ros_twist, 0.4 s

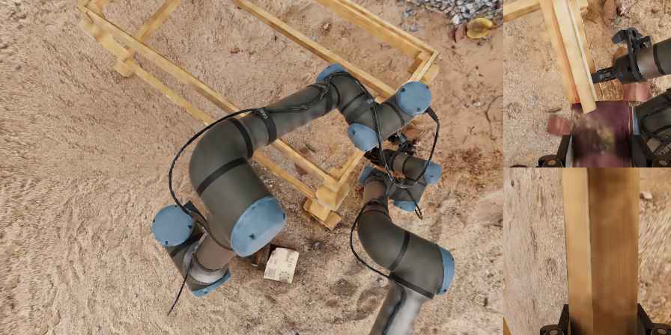R 737 120 122, -10 76 -64, 18 -62 -77, 53. L 656 98 488, 18 5 -98, -7 -100 -6, 56. Camera 69 14 1554, 19 22 -96, 76 -65 0

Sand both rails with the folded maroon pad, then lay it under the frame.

right_twist: {linear: {x: 0.000, y: 0.000, z: 0.000}, angular: {x: 0.00, y: 0.00, z: 0.00}}
right_gripper: {position: 0.012}
left_twist: {linear: {x: 0.026, y: 0.005, z: 0.002}, angular: {x: 0.00, y: 0.03, z: 0.00}}
left_gripper: {position: 0.015}
